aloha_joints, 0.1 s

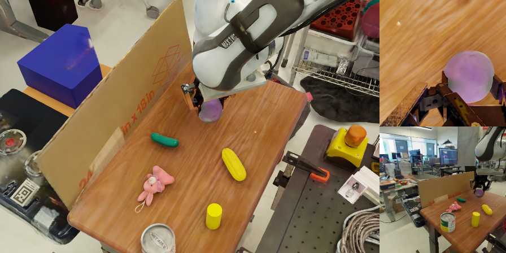R joints -10 32 -3 -118 2 152 24, 581 -127 57, 2 0 -100, 61 79 1, 55. Camera 283 453 797, 32 -53 -78, -85 -52 0
[-0.170, 0.559, -0.045, -2.061, 0.038, 2.646, 0.413, 0.62]

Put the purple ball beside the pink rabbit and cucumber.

[-0.165, 0.530, -0.051, -2.063, 0.031, 2.599, 0.418, 0.16]
